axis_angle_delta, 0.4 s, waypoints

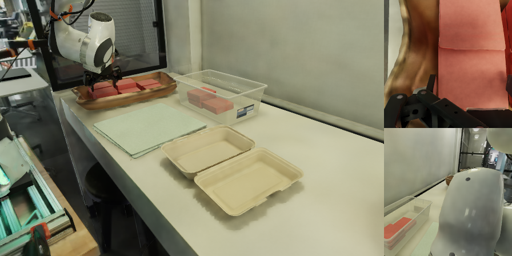R 441 373 79, 9 53 -84, 98 -17 -1, 88. Camera 25 -689 409, 58 68 -45, 75 -66 -5

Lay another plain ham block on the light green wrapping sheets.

position: 0.8 0.7 0.3; rotation: 0.51 -0.70 -0.50 0.7
